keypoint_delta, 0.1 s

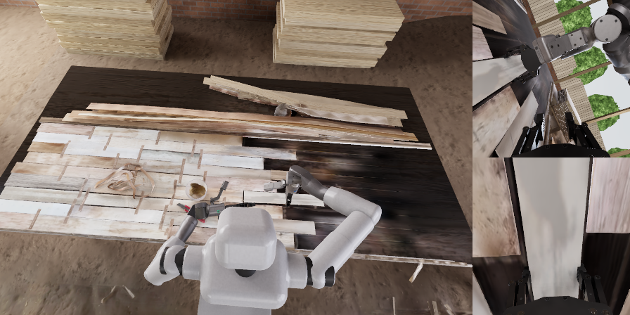R 310 1238 478, 5 100 -1, 7 0 100, 59. L 109 1136 406, 99 0 14, 4 -95 -31, 30. Camera 1256, 2 86 51, 100 -2 0

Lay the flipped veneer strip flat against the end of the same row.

R499503500500500511499500490 L500500500500504501500496499
